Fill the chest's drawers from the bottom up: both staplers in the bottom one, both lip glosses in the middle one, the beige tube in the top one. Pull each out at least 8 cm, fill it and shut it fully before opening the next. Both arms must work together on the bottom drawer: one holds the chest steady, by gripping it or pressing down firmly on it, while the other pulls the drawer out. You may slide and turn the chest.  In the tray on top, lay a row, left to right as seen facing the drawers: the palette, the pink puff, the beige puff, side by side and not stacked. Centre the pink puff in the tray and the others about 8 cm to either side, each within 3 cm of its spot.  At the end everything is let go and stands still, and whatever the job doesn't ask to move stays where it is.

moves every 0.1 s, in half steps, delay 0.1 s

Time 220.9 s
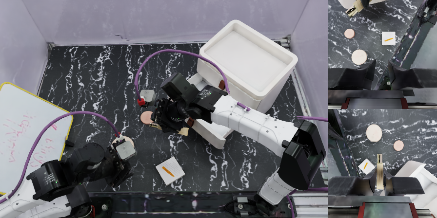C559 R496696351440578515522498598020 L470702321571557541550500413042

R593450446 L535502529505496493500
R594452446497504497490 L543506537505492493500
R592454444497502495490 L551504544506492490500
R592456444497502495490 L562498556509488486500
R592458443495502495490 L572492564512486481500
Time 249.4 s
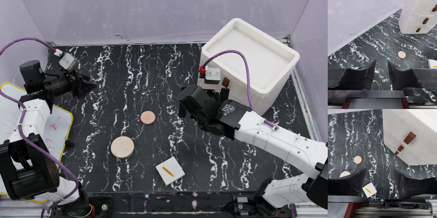C559 R524688365501558581600505495090 L433685394571526565568498426040

R468594423486486485500
R474598422488482484500
R470606412490476484500
R475590424489478486500
R477588427492476490500
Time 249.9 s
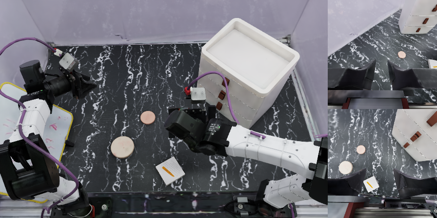C559 R515697353493559581600503506090 L433685394571526565568498426040

R477588427493472489500
R477600417493466487500
R473598408495460487500
R474592412495458489500
R477586417497460488500
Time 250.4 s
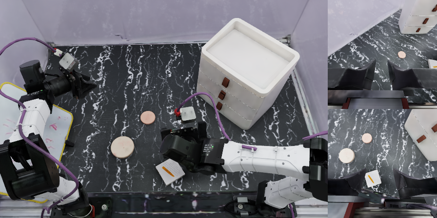C559 R508707343481558579598502522090 L433685394571526565568498426040

R490570437495468489500
R493564442495472489500
R498564447495474489500
R501570442495472485500
R506572443494474483500
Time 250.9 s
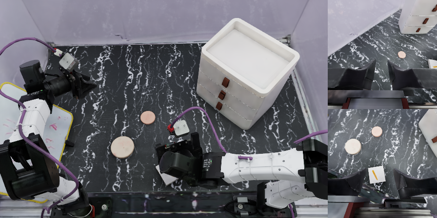C559 R503712336469555577594504535090 L433685394571526565568498426040

R507566449494476483500
R511564457494480481500
R515566458493482479500
R517570459493482479500
R519572455493480477500
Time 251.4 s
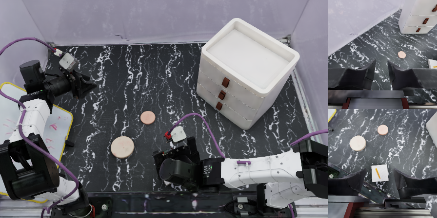C559 R500713332463553576591505541090 L433685394571526565568498426040

R520574454493480477500
R521572456493480477500
R522570460491482477500
R527566465491486477500
R525564466491486477500
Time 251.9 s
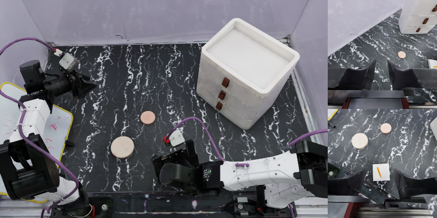C559 R499715330460552575589505545090 L433685394571526565568498426040

R527564465491486477500
R527564465491486477500
R526558470491488479500
R518538480493492485500
R510518490496496491500
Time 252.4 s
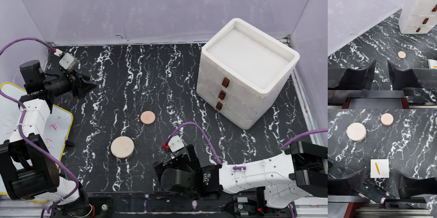C559 R501722327460557572587500548090 L433685394571526565568498426040

R505506497
R504504499
hold
hold
hold
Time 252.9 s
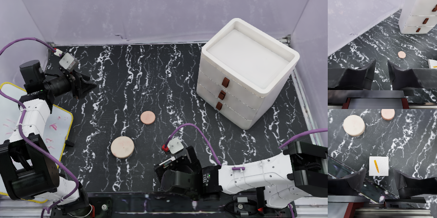C559 R502723326461560570587498550090 L433685394571526565568498426040

R498496502
R498496502
R498496502
R498496502
R498496500
R498496500
R495506503
R491516506503500503500
R485530507505500505500
R481540508508502506500
R486542509506502507500
R488534509506502509500
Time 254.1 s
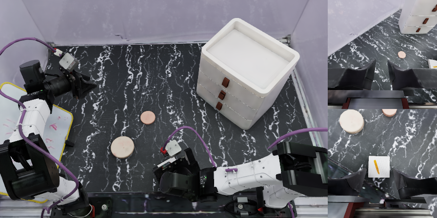C559 R501729326462560570586496550090 L433685394571526565568498426040

R490522508507502511500
R490518508505502511500
R494510508504502509500
R497506507504502507500
R503504505
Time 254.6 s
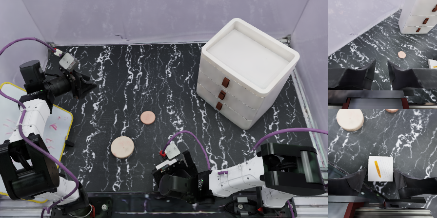C559 R499734327460558571586498551090 L433685394571526565568498426040

R505504505
R505504505504504499469
R505504505504504499469
R505504505502502500477
R507504503502502500483
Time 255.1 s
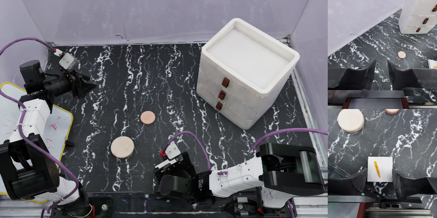C559 R499734327459557572586499550077 L433685394571526565568498426040

R507504503502502498483
R506504501500502498483
R506496499
R506486499
R507466496
R509448494
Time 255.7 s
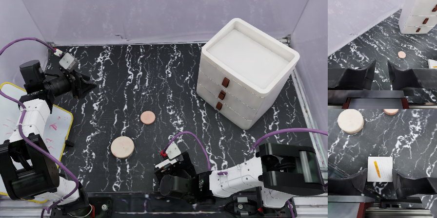C559 R499734327459556572587499550077 L433685394571526565568498426040

R505430493
R490412494
R479410497500500510490
R477416497501500512490
R481438498500500510490
